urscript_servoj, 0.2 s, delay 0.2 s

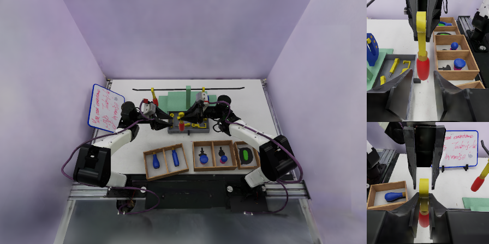R joints 27 87 54 34 -63 -1, 281 15 262, -1 100 0, 100 1 2, 12. L joints -12 82 41 42 77 -1, 277 76 229, 1 -100 -1, -100 -1 -1, 35. Camera -165 7 950, 52 1 -86, 0 -100 -1
servoj([0.4780, 1.5220, 0.9357, 0.5880, -1.0959, -0.0201]) # right
rq_move(221) # right
servoj([-0.2105, 1.4354, 0.7119, 0.7387, 1.3440, -0.0110]) # left
rq_move(155) # left

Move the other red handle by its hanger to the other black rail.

servoj([0.4809, 1.5498, 0.9309, 0.5954, -1.1046, -0.0104]) # right
rq_move(255) # right
